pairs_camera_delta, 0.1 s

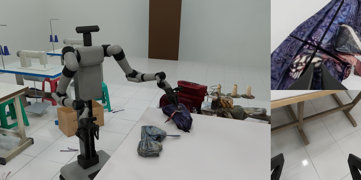R -265 295 1442, 42 82 -38, -73 5 -68, 89. L 299 108 1744, 46 87 -18, -70 23 -67, 10. Base. Camera 922, 0 -94 -34

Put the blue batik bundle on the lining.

R: position x=+0 y=+0 z=+0 rotation rx=-0.1 ry=+0.0 rz=+0.0 | L: position x=+6 y=+1 z=-5 rotation rx=-0.2 ry=+0.3 rz=-1.0 grip=-10 | base forward=+0 left=+0 turn_left=+0.0
